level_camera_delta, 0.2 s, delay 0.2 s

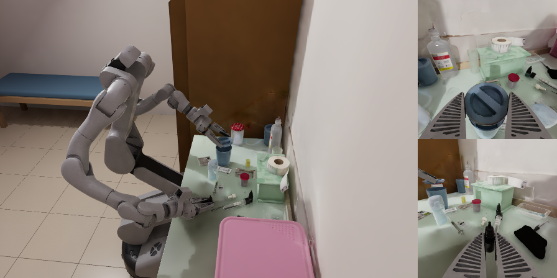R 5 1041 1013, 75 38 55, 59 0 -80, 20. L 80 960 1391, 76 56 -33, -40 0 -92, 91. Camera 1122, 0 56 83, 100 0 0

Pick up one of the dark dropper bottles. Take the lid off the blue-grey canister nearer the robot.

R500499499500500500491 L499497535500492499490
